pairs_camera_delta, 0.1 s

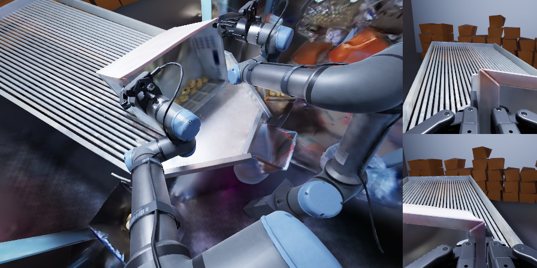R 65 -486 711, -78 -47 41, 61 -72 33, 10. L -265 -168 557, -76 -49 42, 63 -73 28, 11. Camera 800, 0 -46 -89

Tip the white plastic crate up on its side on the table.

R: position x=+26 y=+27 z=+5 rotation rx=+0.1 ry=+0.3 rz=+0.6 grip=-10 | L: position x=+25 y=+26 z=+3 rotation rx=-0.1 ry=+0.1 rz=+0.3 grip=-11
